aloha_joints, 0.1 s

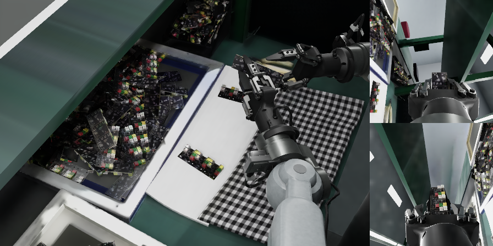R joints 72 -52 -150 110 101 -22 -43, 323 -132 231, 70 69 16, 16 6 -98, 71. L joints 45 -52 46 -107 -111 -27 18, 367 -122 236, 69 -71 12, -17 1 99, 39. Camera 149 550 889, 30 -56 -77, -88 -47 0
[0.792, -0.911, 0.805, -1.869, -1.934, -0.472, 0.310, 0.43, 1.260, -0.912, -2.610, 1.928, 1.764, -0.380, -0.745, 0.80]

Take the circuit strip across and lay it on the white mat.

[0.792, -0.911, 0.805, -1.869, -1.934, -0.471, 0.310, 0.00, 1.243, -0.907, -2.602, 1.955, 1.744, -0.358, -0.713, 0.80]
